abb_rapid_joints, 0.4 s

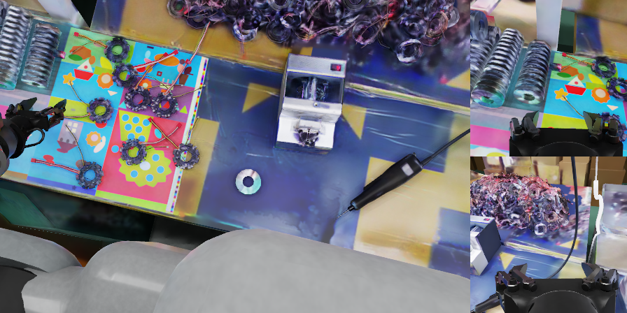R joints 84 -75 -85 116 4 -30 -78, 297 -463 269, 78 28 -57, 34 -94 0, 89. L joints 90 1 6 -99 -96 -17 -10, 329 500 69, 66 3 -75, 15 -98 9, 72. Camera 108 12 1133, 18 4 -98, 23 -97 0
T_ROB_R: MoveAbsJ [83.7,-74.9,-84.6,115.9,4.5,-29.9,-77.8], vmax, fine, tool0;
T_ROB_R: g_MoveTo 89.4;
T_ROB_L: MoveAbsJ [89.8,0.5,5.6,-99.4,-95.6,-17.2,-10.5], vmax, fine, tool0;
T_ROB_L: g_MoveTo 72.4;

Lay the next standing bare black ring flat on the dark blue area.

T_ROB_L: MoveAbsJ [90.5,-2.0,6.4,-92.2,-90.2,-22.3,-6.5], vmax, fine, tool0;
T_ROB_L: g_MoveTo 72.8;
